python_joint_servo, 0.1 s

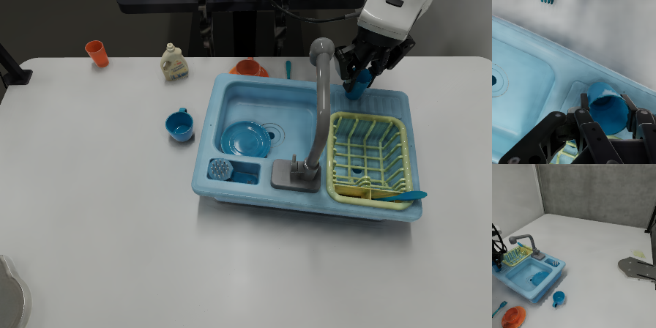R joints 8 26 12 -135 -17 159 21, 465 195 136, 0 -1 -100, -27 96 -1, 38. Camera 867 -19 590, -46 0 -89, 1 100 0
arm.servo_j([0.137, 0.461, 0.218, -2.350, -0.297, 2.777, 0.361])
arm.gripper.move(0.038)

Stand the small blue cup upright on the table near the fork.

arm.servo_j([0.131, 0.462, 0.226, -2.340, -0.289, 2.756, 0.353])
arm.gripper.move(0.000)
